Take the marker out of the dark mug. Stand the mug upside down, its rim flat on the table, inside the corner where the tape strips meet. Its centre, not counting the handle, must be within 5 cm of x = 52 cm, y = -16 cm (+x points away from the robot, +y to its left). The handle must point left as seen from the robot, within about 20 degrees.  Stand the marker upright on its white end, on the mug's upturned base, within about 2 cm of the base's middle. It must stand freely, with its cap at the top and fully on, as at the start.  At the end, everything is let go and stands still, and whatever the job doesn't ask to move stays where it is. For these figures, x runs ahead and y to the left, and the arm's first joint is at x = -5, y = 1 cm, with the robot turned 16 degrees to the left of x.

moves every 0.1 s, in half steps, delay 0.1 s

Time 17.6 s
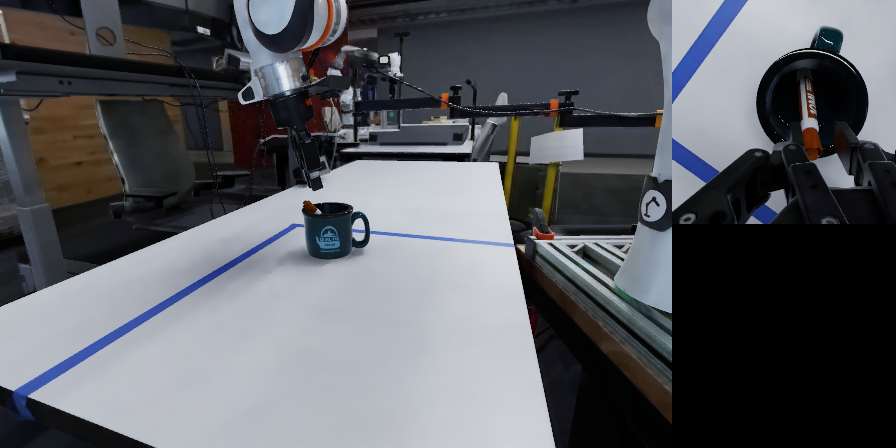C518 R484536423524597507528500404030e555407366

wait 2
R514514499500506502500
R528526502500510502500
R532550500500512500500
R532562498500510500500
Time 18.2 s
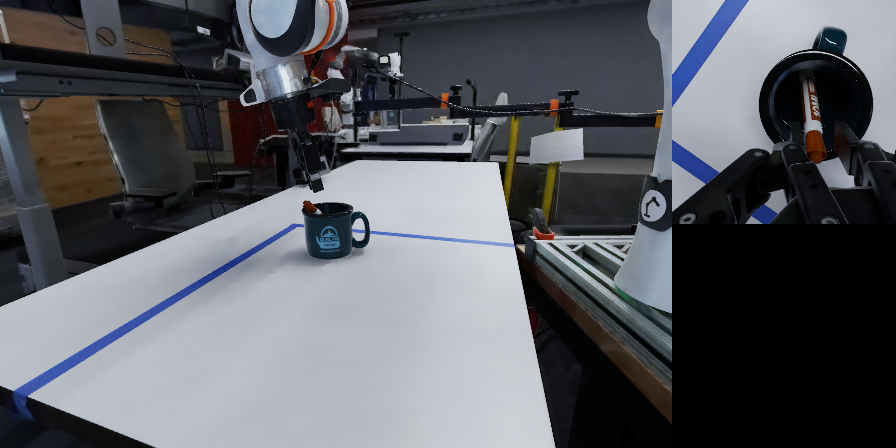C518 R486539424524597506527500404030e554408367

R523554494500508500500
R515550491500506500500
R511542491500506500500
R507538490
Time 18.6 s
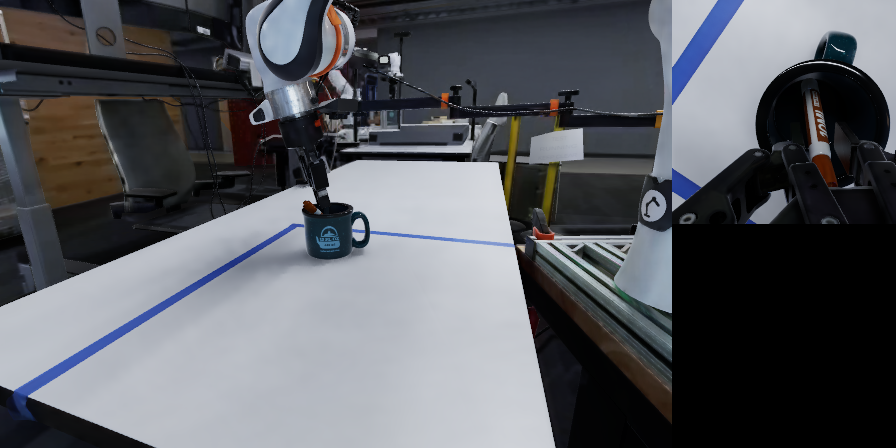C518 R488547425524597505525499403030e551410368

R507534490
R507528490
R507524490
R505520490
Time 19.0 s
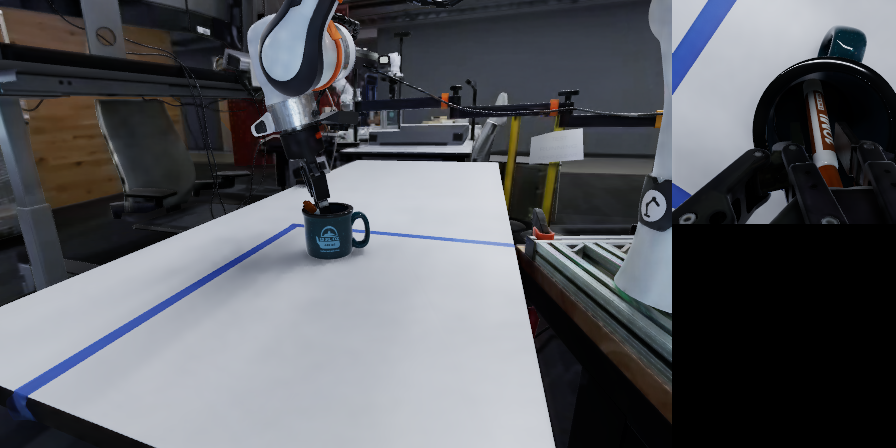C518 R488552425524597506525499403030e549413369

R505520488
R503520488
R503516488
R503510488
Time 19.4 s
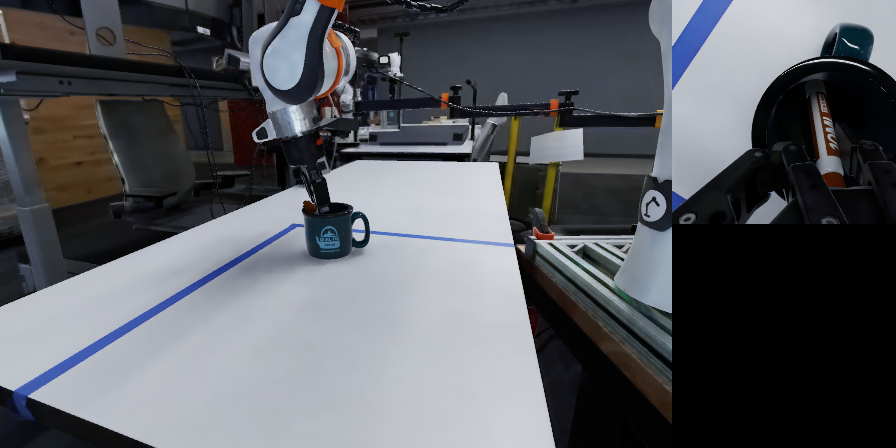C518 R489554425524597506525499403030e548414369

R503506488
R503502488
R503500488
R503500490
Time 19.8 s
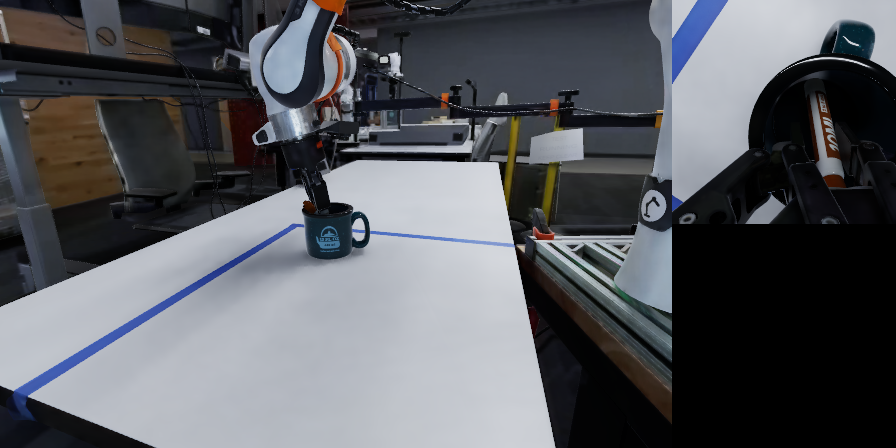C518 R488555424524597505524499403030e548414369

R505500492
R504498496
R504496498
R504494500
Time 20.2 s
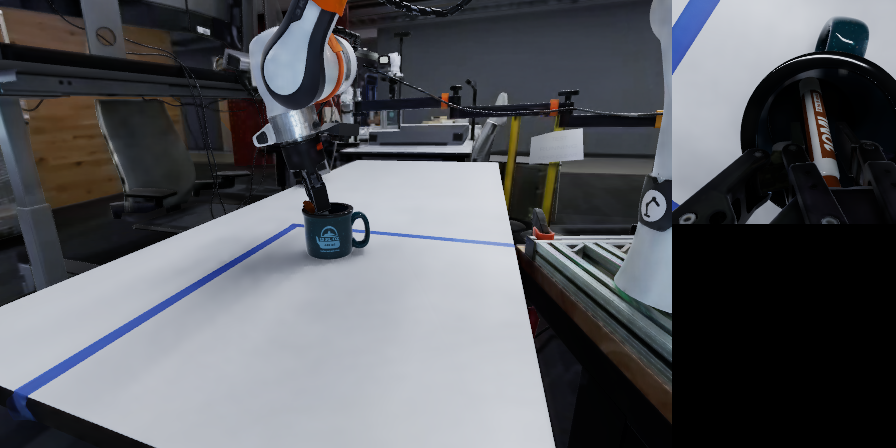C518 R489556424524597505523499403030e548414369

R502494498
R502494498
R502494498
R502496500
hold
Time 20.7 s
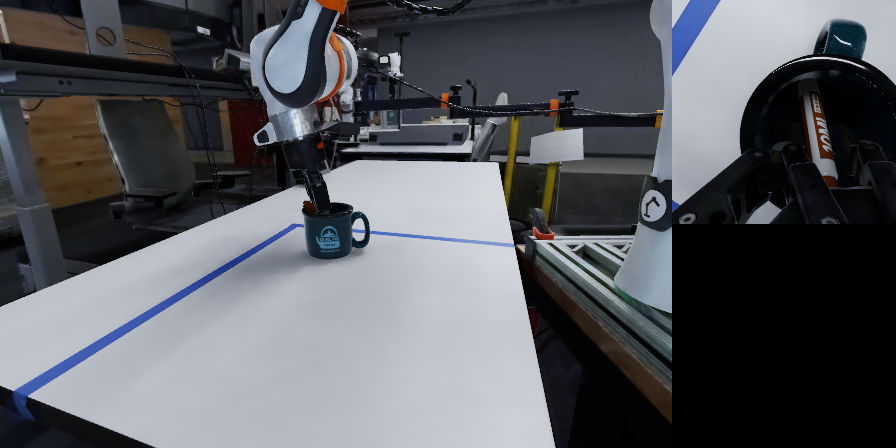C518 R489555423524597505523499403030e548414369

hold
hold
hold
R500500502502500500470
R500500502502500500470
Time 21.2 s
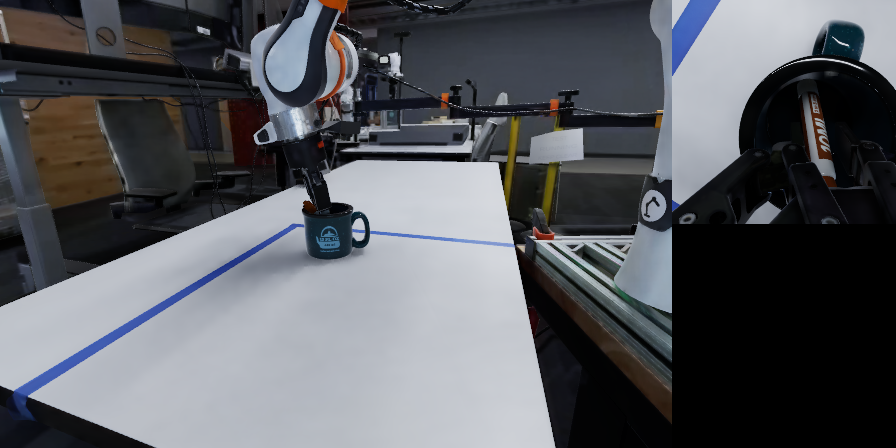C518 R489555423524597505523499403026e548413369

R500500502502500500474
R500500502502500500483
R500500502502500500483
R500500502502500500483
hold
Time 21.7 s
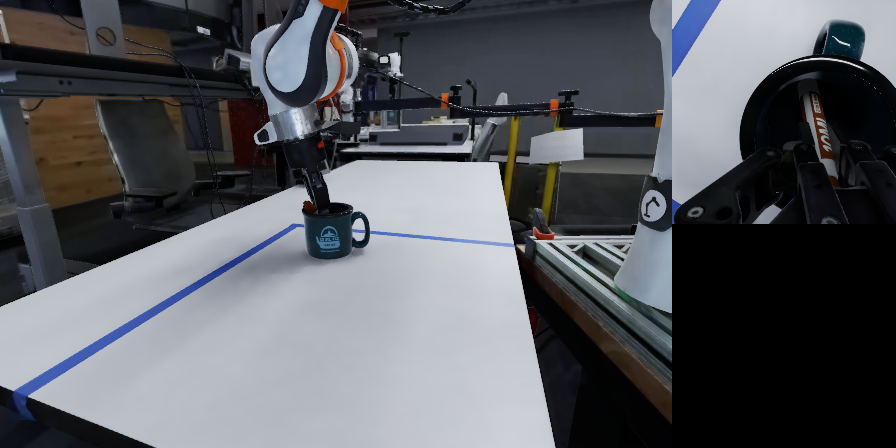C518 R489555423523597505522500403017e548413369

hold
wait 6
R500480500498500504490
R498460500497500508490
R498430498495500518490
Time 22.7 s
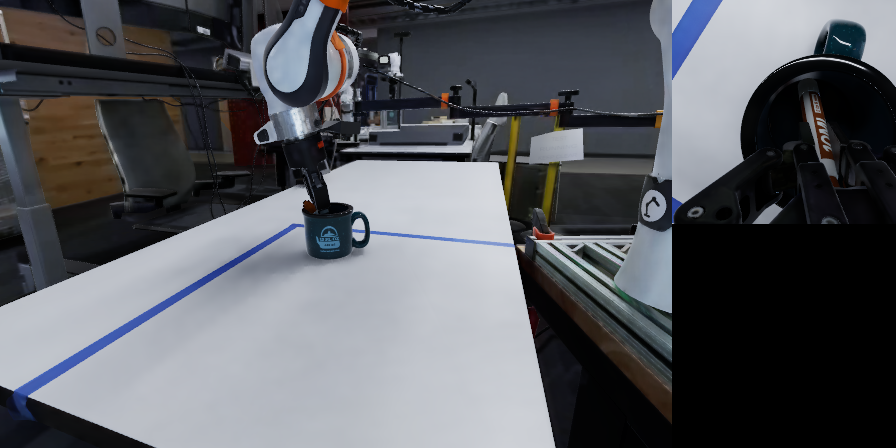C518 R489554424523597506523500403017e550412369

R498406498492500525490
R502390496487498537490
R504380494484498547490
R528388498482496553490
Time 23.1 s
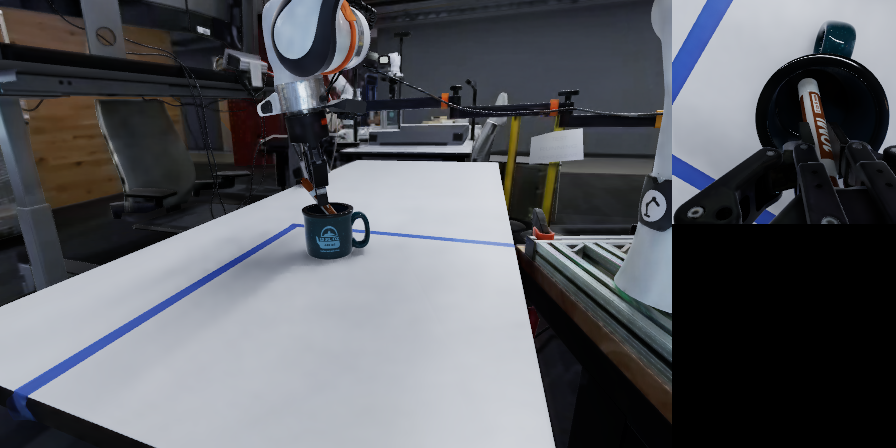C518 R487541425509600504521502402017e561405367

R550398502484496555490
R576426506486496549490
R589448511489496543490
R593464511491494537490
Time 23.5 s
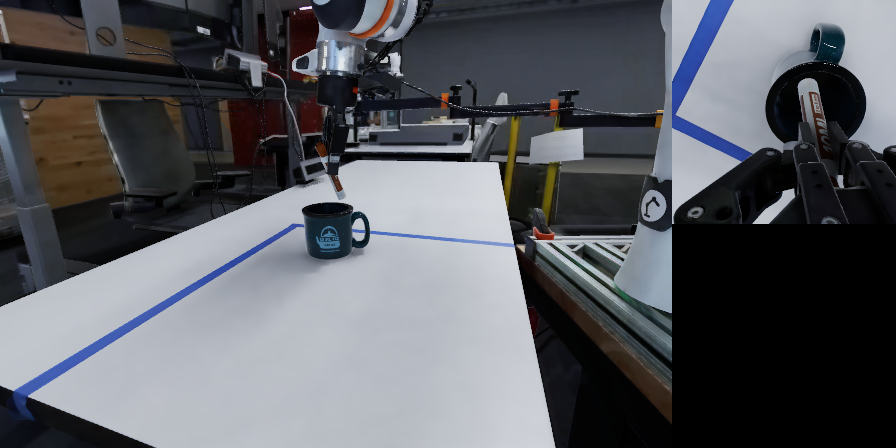C518 R496529427485599496521500402017e577397365

R565476509494494526490
R563484513496494524490
R565488519496496524490
R574492526496496526490
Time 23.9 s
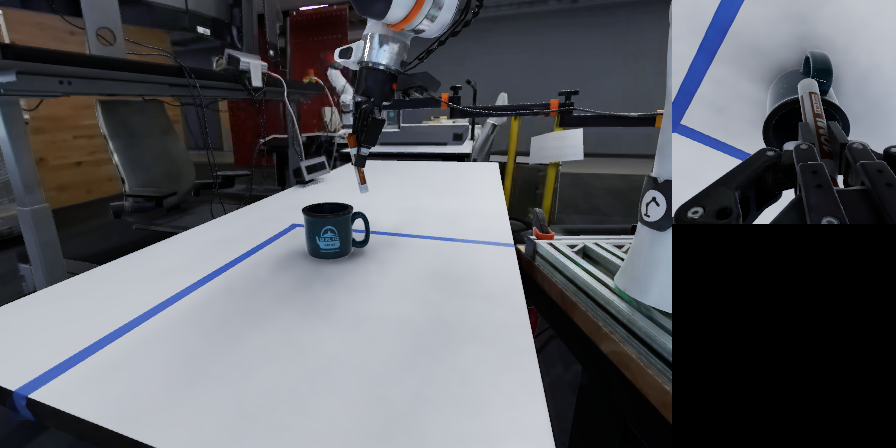C518 R507527428474596493521498402017e587394363

R560492525498496520490
R560498527498496520490
R558504525498496522490
R568514529498496524490
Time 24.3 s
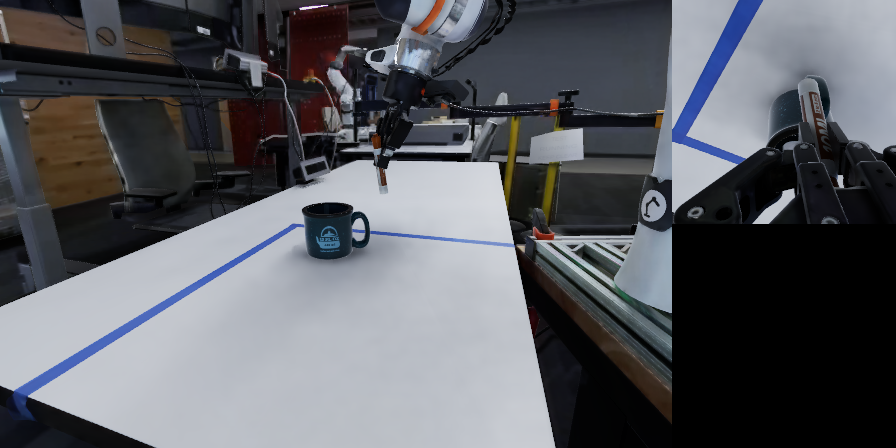C518 R518529431467594491522498402017e591394363

R552508526498496520490
R540526525501496518490
R527544520499496516490
R523564520499496516490
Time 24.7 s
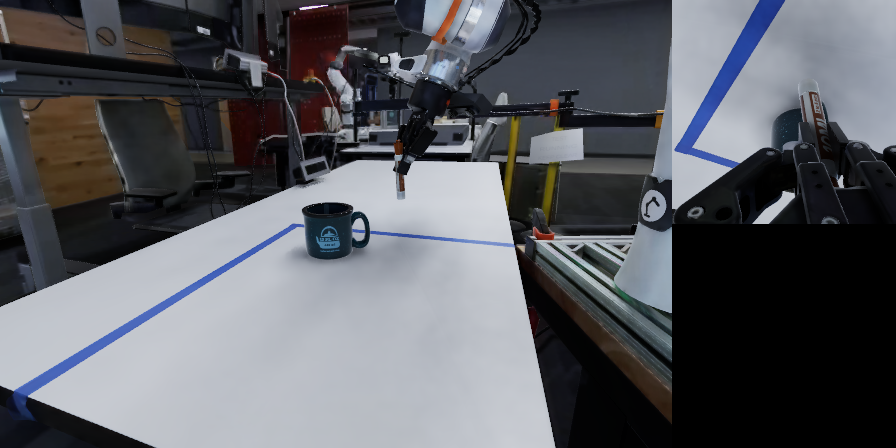C518 R527533433460591490521499402017e591394365

R520582524499496512490
R512584527499496508490
R504576530502496506490
R491554533502496506490
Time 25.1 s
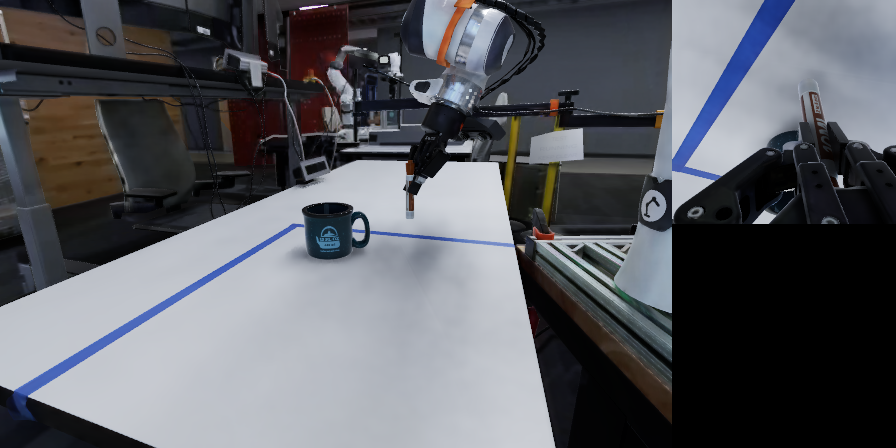C518 R533545432458590489521498402017e584396370

R483544535503496508490
R477536534503496508490
R475530532503496508490
R475528532503496508490
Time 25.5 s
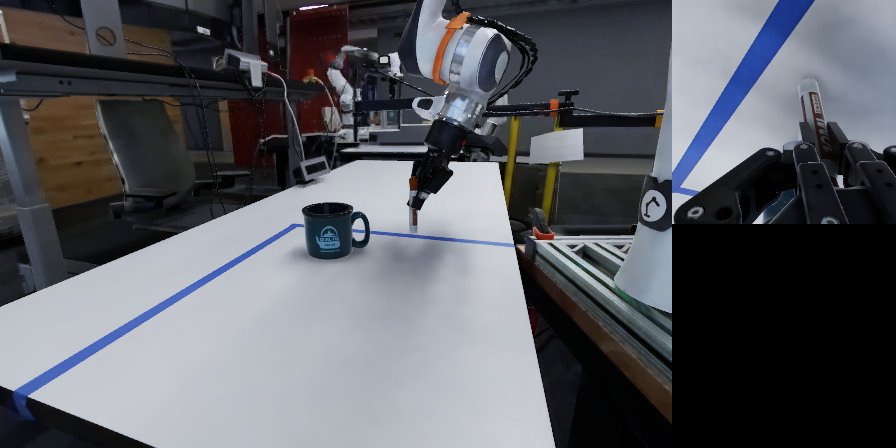C518 R534551433458590489521498402017e578399374

R476524530501496508490
R476518530501496508490
R476516530503496510490
R476516530503496510490
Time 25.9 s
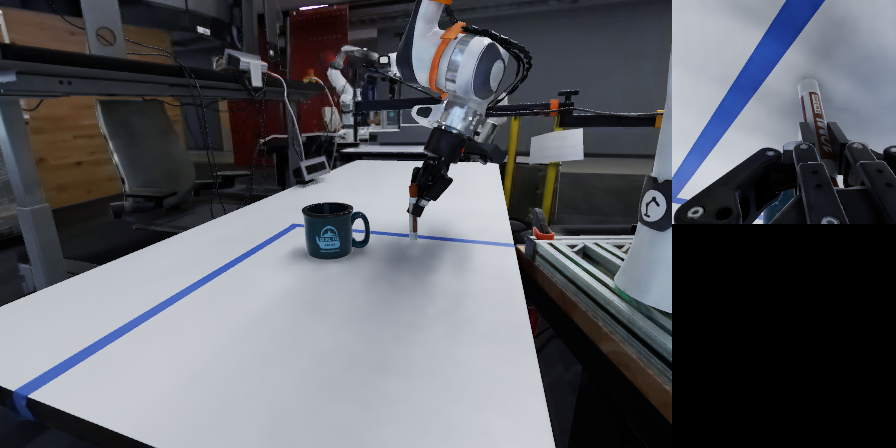C518 R534555433458590488522497402017e574401376

R476518528503496510490
R476516528503496508490
R474510528503498508490
R474506528503498508490
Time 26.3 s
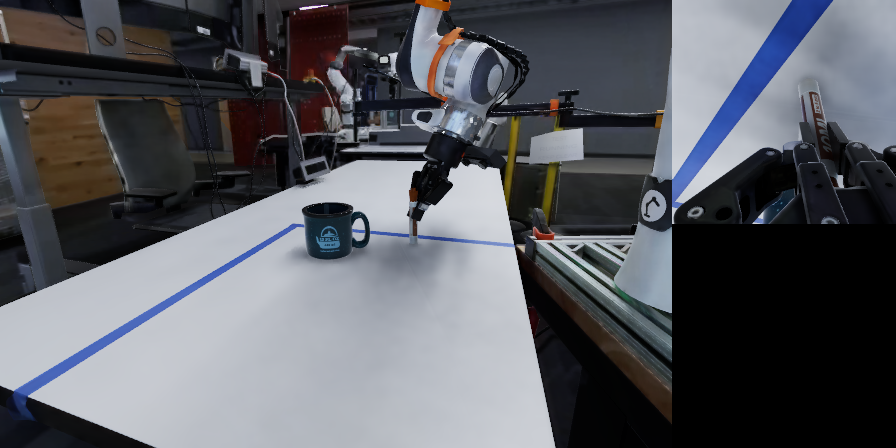C518 R534556433458590488522498402017e573402377

R476506526503498508490
R476506526503496508490
R478506526503496508490
R482506523502496506490
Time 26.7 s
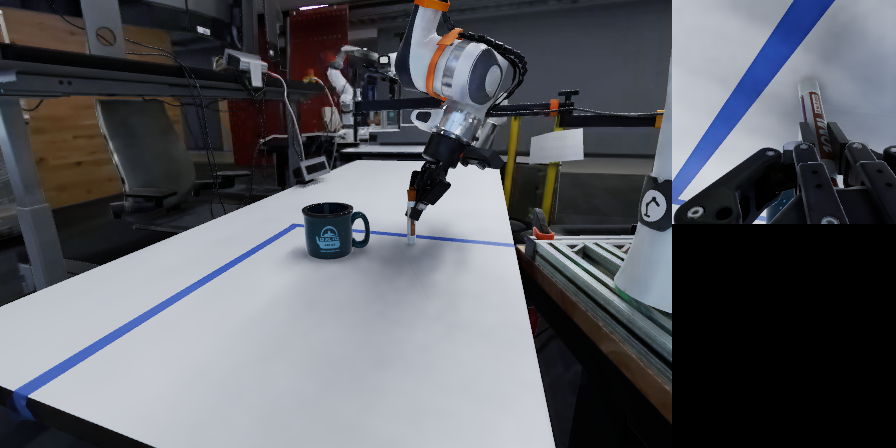C518 R532556434456589489522499402017e572402378

R489506517
R493506511
R493506508
R496506506
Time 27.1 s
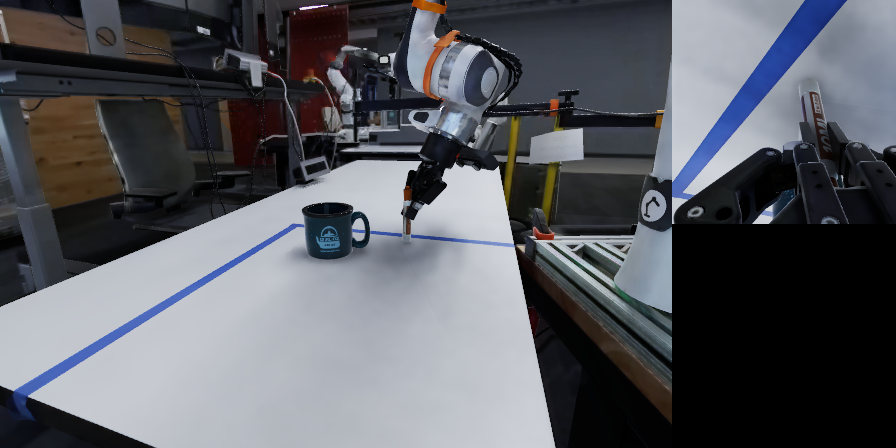C518 R531556436455589489523499403017e572403379

R498506504
R500506502
R502506500
R502506500
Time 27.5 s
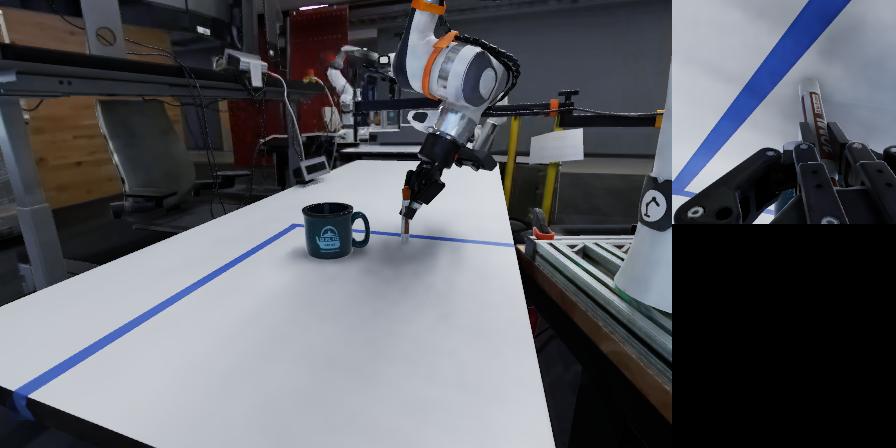C518 R530556436455588489523499403017e571403379

R502506500
R502506500500500500537
R502506500500500500537
R502506500500500500536
R500500500500500500527
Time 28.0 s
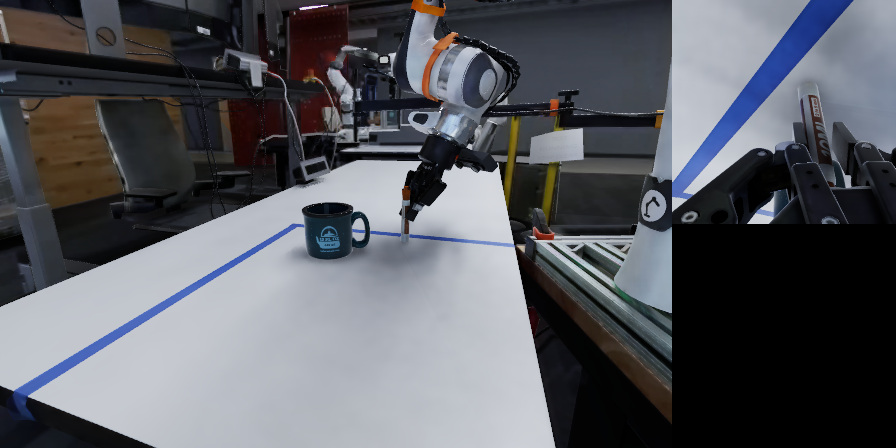C518 R531558436455589488523499403035e571404380

R498494502502500500519
R496490502502502502511
R498490502
R498492500
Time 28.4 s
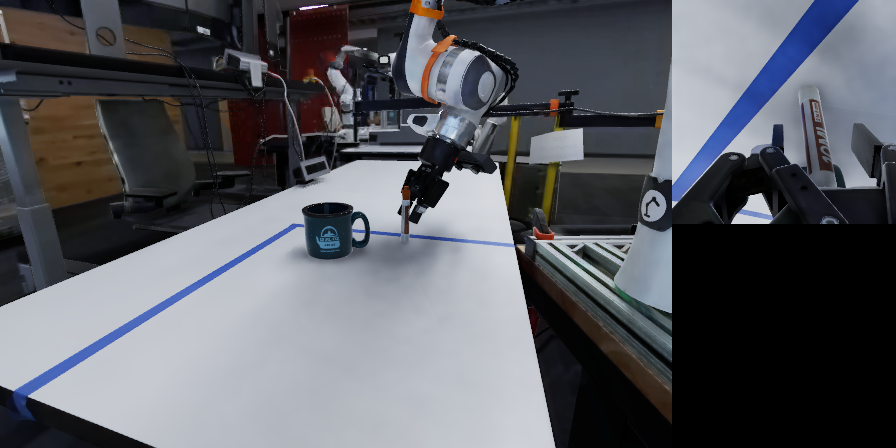C518 R531558437455589489523499403054e570404380

R500492498
R500492498
R500492498
R500494498
R502496496
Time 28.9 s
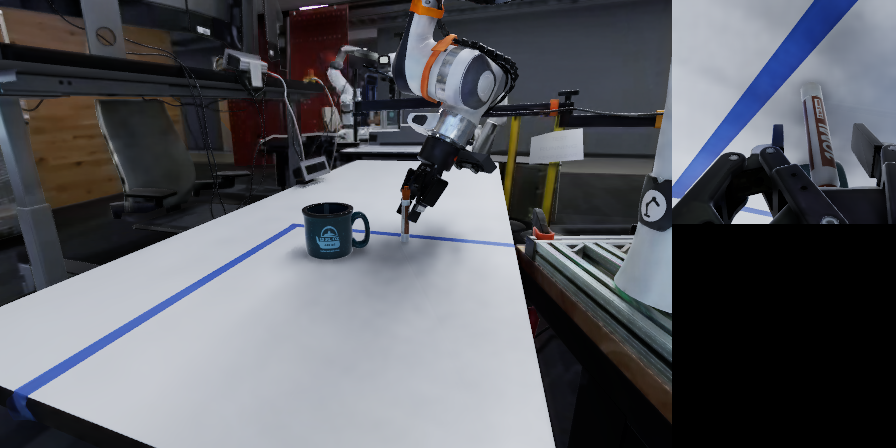C518 R530557437454588489523500403054e570404380

R504498494
R506500494
R504500494
R506482498500500494500
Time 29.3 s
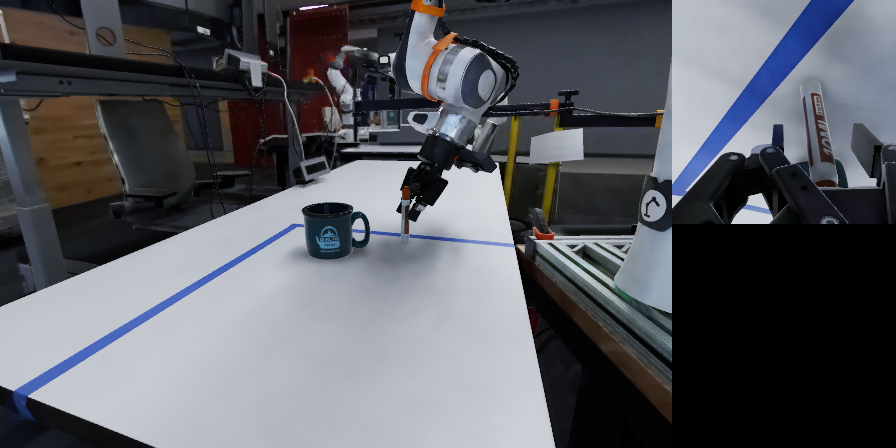C518 R530557436454588489523500403054e571403379

R508462501503500490500
R510430501503502484500
R510402499502504480500
R493386489502508474500
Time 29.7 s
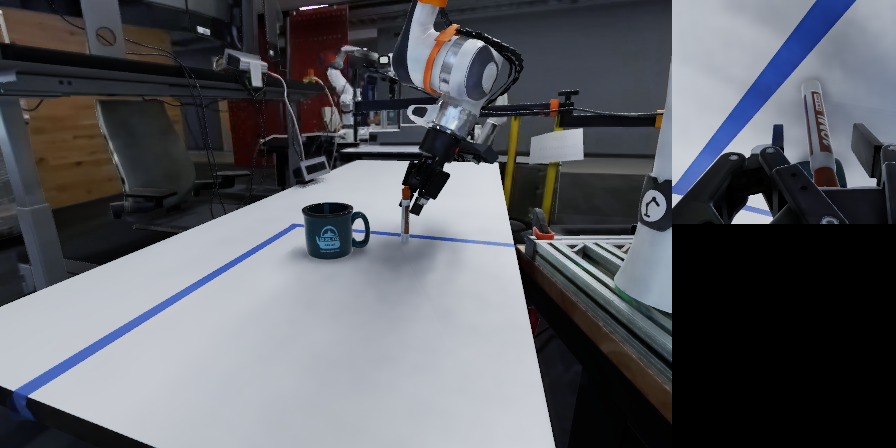C518 R532551438460591491524500403054e577400375

R477384482504512472500
R476412478504512480500
R456444471504516480500
R444472468502518476500
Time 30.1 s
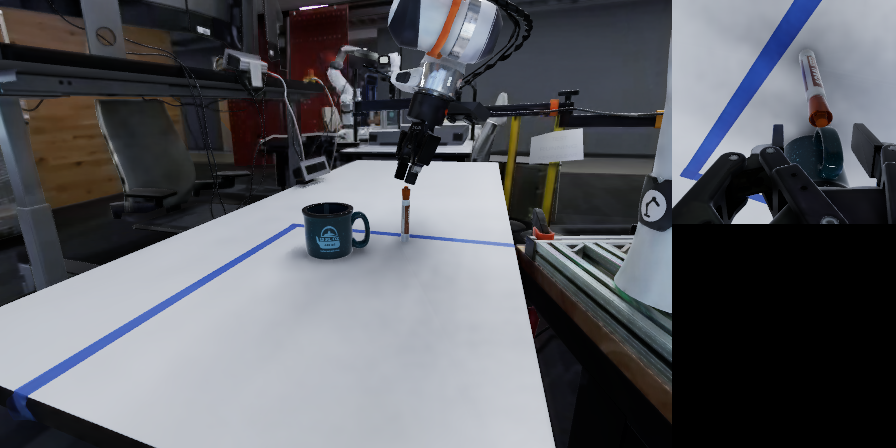C518 R529537437469595494521500402054e587395367

R440490471502518474500
R426506472502518474500
R418514476502518474500
R415520483502518474500
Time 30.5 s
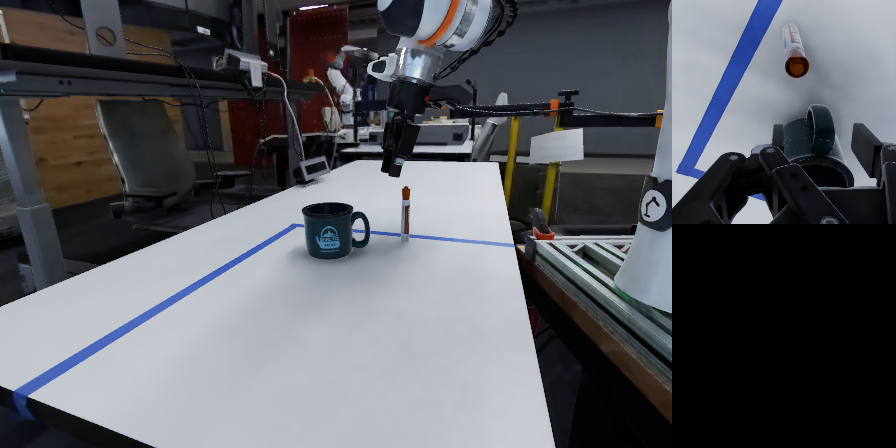C518 R518533430479598497514500401054e588394364

R411528487502518472500
R413536489502518472500
R419540490500518472500
R442536497500514476500
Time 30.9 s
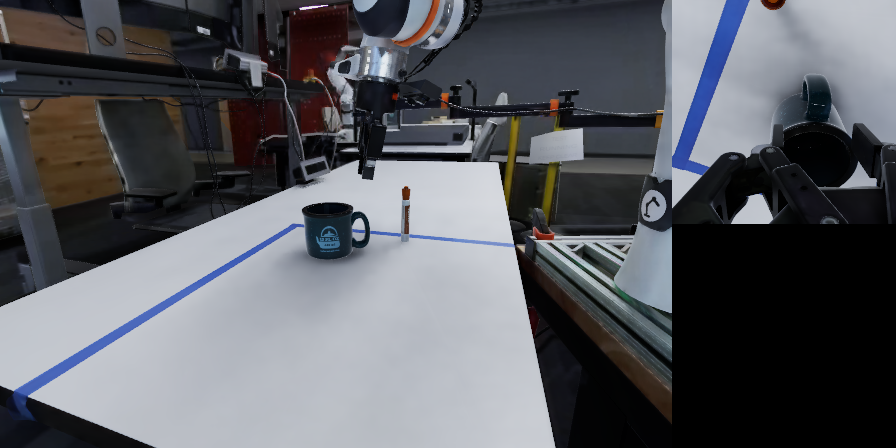C518 R505534426487599500507501400054e581396364

R452534502498512478500
R460530503500510480500
R464528503500510480500
R466526501500510480500
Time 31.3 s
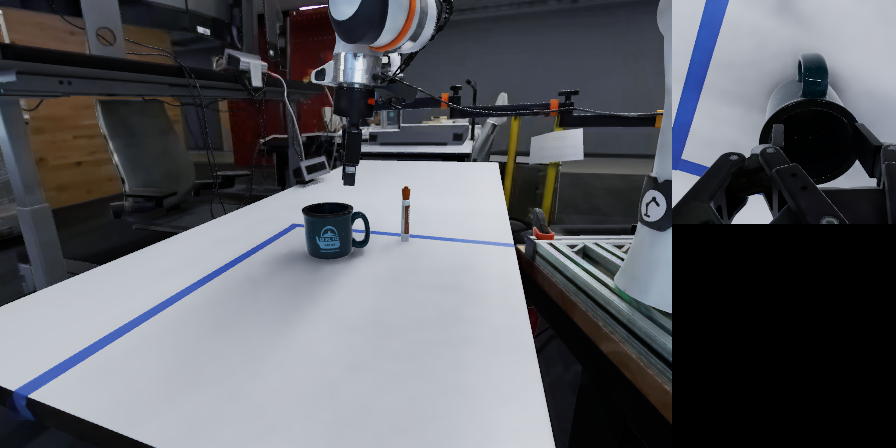C518 R499536425491600500503500400054e575398365

R470526500499508482500
R480524504499506484500
R484524505501506484500
R486522505501506484500
